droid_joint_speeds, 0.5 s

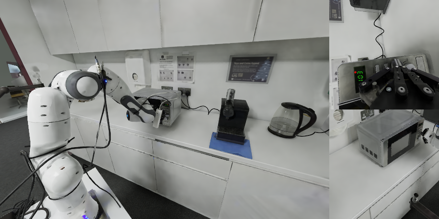R joints 12 15 -4 -119 -145 151 66, 719 61 123, 93 -17 -31, -30 7 -95, 0. Camera 43 -552 594, 66 63 -41, 68 -74 -4

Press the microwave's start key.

[0.00, -0.11, 0.00, -0.15, -0.06, -0.04, 0.05, 1.00]
